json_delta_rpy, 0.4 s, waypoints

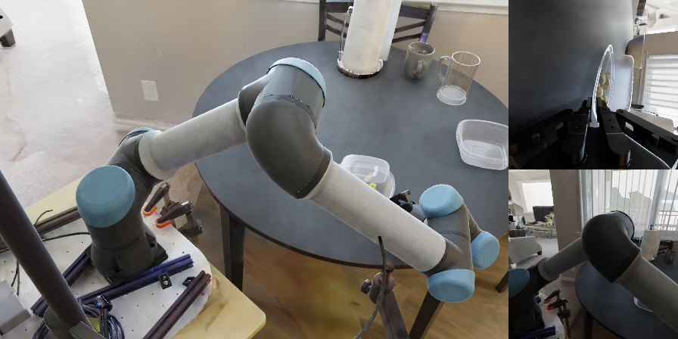R 560 -358 33, 28 85 -45, 14 43 89, 7. Camera -208 -646 916, 49 50 -71, 71 -70 0

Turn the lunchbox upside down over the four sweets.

{"arm": {"position": {"x": 0.2, "y": 0.1, "z": -0.7}, "rotation": {"roll": -0.2, "pitch": 0.1, "yaw": 0.2}, "grip": 0.02}}
